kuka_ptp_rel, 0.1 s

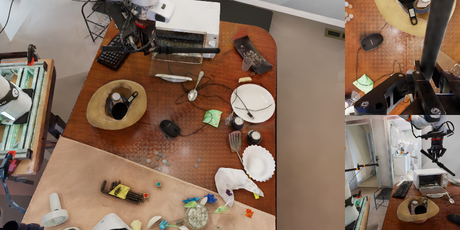R joints 12 14 -9 -97 0 107 -19, 612 41 396, -8 -4 -100, -38 92 0, 20. Camera 660 -554 1078, 4 43 -90, 100 -8 0

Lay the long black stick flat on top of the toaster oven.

PTP_REL {A1 0.61, A2 -0.17, A3 0.45, A4 0.63, A5 0.08, A6 0.09, A7 1.62}
GRIP(0.0)
